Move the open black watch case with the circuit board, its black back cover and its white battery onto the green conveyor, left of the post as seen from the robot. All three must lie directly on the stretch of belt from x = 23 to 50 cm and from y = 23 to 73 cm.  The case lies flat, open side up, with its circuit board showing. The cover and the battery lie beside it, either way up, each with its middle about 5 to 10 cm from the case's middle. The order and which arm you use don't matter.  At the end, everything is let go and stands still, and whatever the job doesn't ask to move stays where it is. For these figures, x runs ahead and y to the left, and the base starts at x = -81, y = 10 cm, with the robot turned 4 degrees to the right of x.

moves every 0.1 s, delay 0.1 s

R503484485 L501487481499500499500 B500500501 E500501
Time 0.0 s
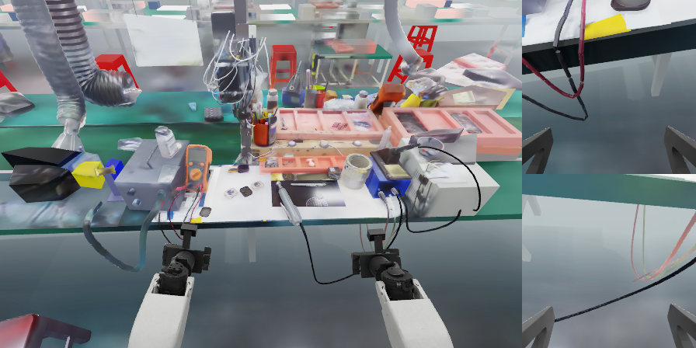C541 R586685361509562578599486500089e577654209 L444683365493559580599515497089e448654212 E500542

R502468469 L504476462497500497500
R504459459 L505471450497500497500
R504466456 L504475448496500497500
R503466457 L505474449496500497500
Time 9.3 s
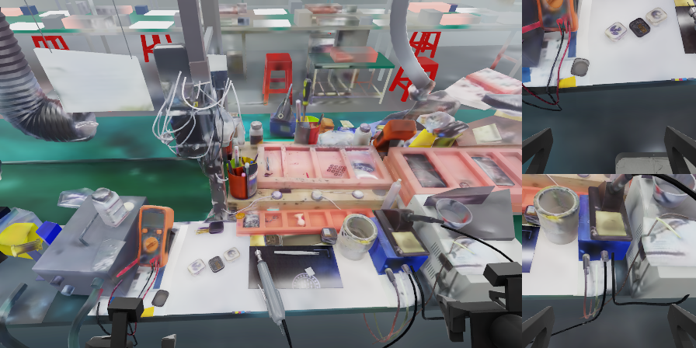C542 R593626305509561579599486500089e626626167 L447638291502574567600500497090e402622159 E500542

B519493500
B519494500
B519494500
B519494500
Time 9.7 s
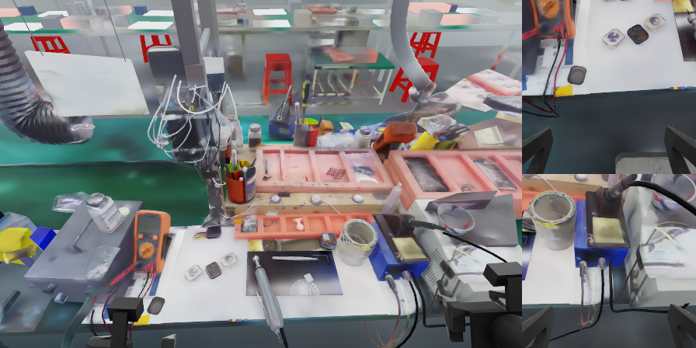C543 R592627302509561579599486500089e625627163 L446640288502574567600500497090e401624156 E500542

B519494500
B519494500
B520494500
B520494500
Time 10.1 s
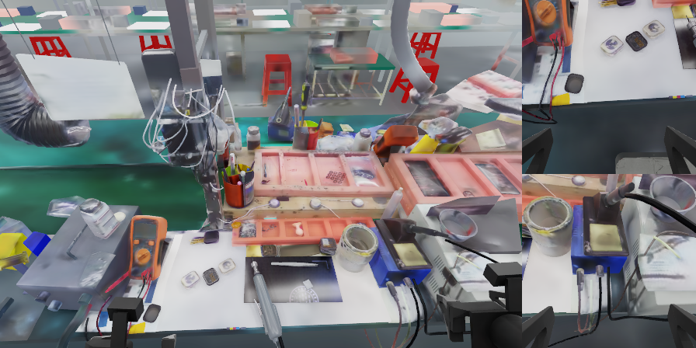C542 R595625302509561579599486500089e628625164 L448637288501574567600500497090e404621156 E500542

B520494500
B520494500
B519494500
B519494500
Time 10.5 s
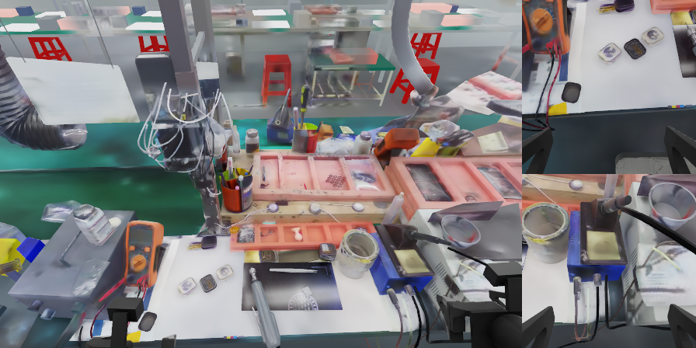C542 R594626303509561579599486500089e628626165 L448639289501574567600500497090e404623157 E500542

B519494500
B519494500
B519494500
B519494500
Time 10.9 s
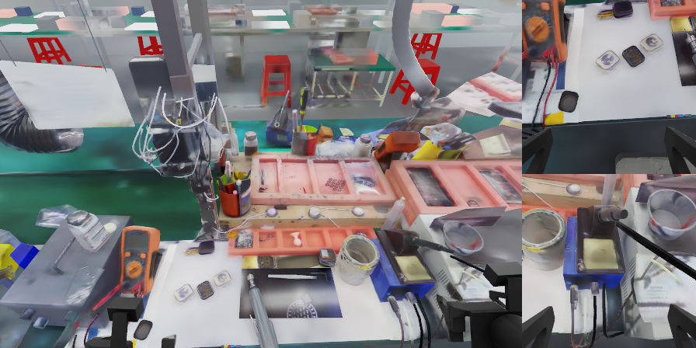C542 R591624303509561579599486500089e625624165 L445637288501574567600500498090e401620156 E500542

B519494500
B520494500
B520494500
B520494500
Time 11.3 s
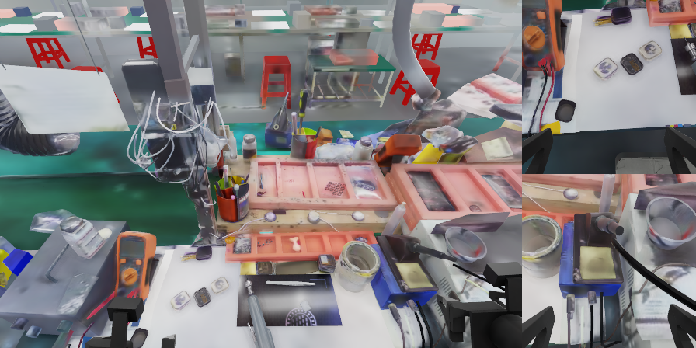C543 R595625301509561579599486500089e628625162 L448637287502574567600500497090e404621155 E500542

B519494500
B514495500
B509496500
B505497500
